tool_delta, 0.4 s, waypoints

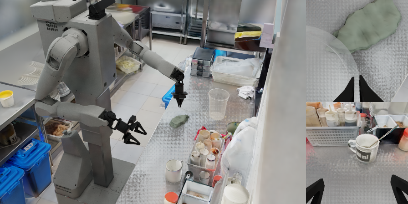R -63 1121 1288, 87 36 -34, -37 0 -93, 89. L 184 1226 1746, 4 95 -32, -99 -1 -14, 7. Camera 1302, 0 56 83, 100 0 0

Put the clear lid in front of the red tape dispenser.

R498500500500500500499 L611478540499501506493
